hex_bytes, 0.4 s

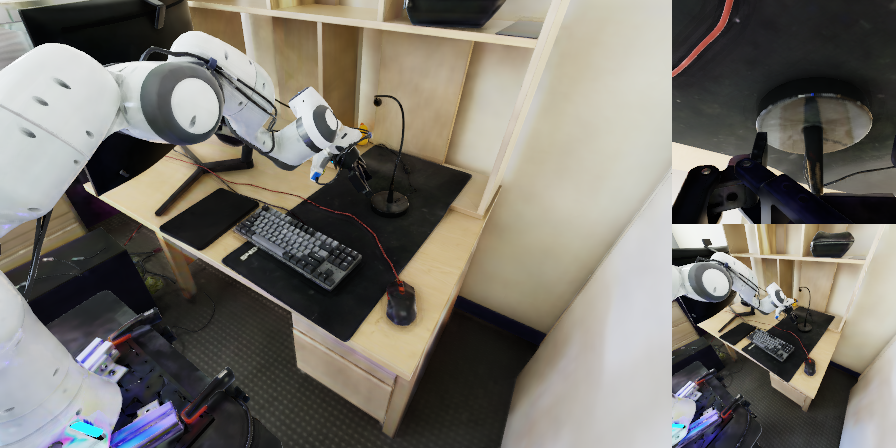R 110 557 855, 58 81 -1, 4 -1 100, 88. Camera 631, 0 63 77, 100 -1 0

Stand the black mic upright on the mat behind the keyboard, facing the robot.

80580C8067EE8037FF016
